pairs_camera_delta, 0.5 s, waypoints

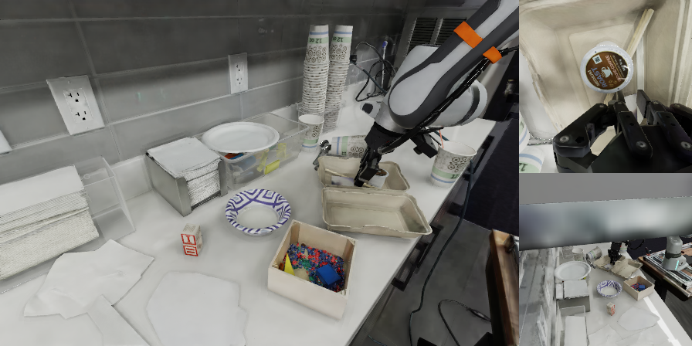R 280 20 708, -19 78 60, -35 51 -78, 24. Camera 432, 0 -84 -54

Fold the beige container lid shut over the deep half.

position x=+1 y=-26 z=-26 rotation rx=+0.6 ry=-0.1 rz=-0.3
